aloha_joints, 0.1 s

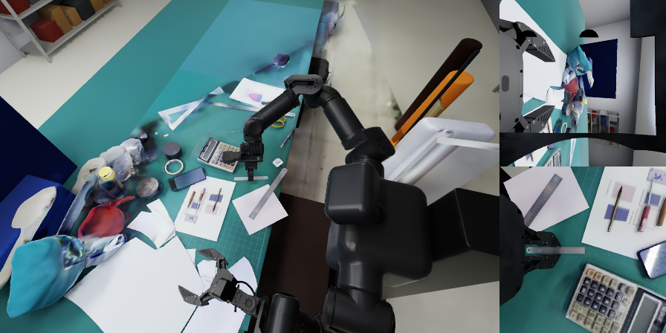R joints -112 -52 129 -99 -142 53 -38, 408 -264 14, 0 0 -100, 32 -95 0, 19. L joints 6 8 13 -156 13 69 -10, 485 233 212, 96 -14 -25, -15 -99 0, 108. Camera 250 319 1037, 15 -53 -84, -96 -28 1
[0.101, 0.146, 0.235, -2.723, 0.233, 1.201, -0.167, 1.00, -1.948, -0.913, 2.249, -1.730, -2.484, 0.925, -0.655, 0.17]

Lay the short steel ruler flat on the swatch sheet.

[0.101, 0.146, 0.235, -2.723, 0.233, 1.201, -0.167, 1.00, -1.953, -0.917, 2.250, -1.735, -2.488, 0.928, -0.659, 0.00]
